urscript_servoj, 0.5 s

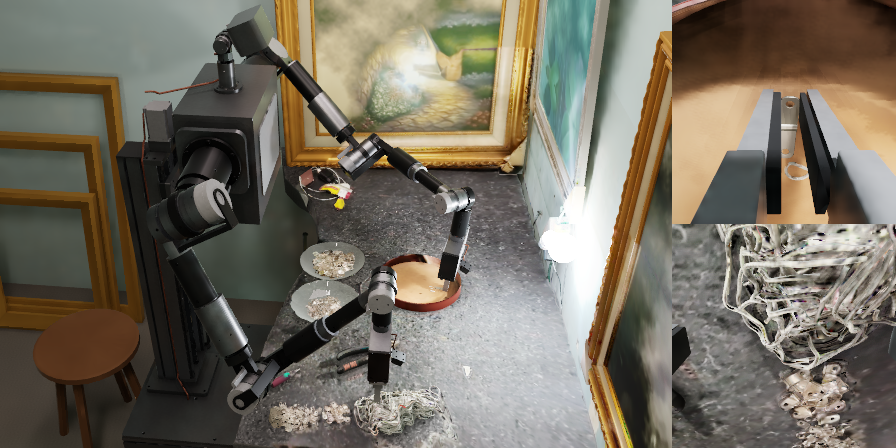R joints 119 -74 -85 -105 16 136 -1, 393 -415 84, -1 0 -100, 0 -100 0, 82. L joints -137 -111 146 -46 -32 94 -41, 555 21 19, -8 2 -100, -22 -98 0, 7. Camera 422 -1559 1287, -9 82 -56, 99 11 0
servoj([2.0842, -1.2866, -1.4810, -1.8286, 0.2814, 2.3649, -0.0205]) # right
rq_move(0) # right
servoj([-2.3983, -1.9399, 2.5489, -0.8052, -0.5499, 1.6419, -0.7212]) # left
rq_move(233) # left

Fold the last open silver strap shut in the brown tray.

servoj([-2.2237, -1.7518, 2.6814, -1.3042, -0.3601, 1.6306, -0.9056]) # left
rq_move(255) # left
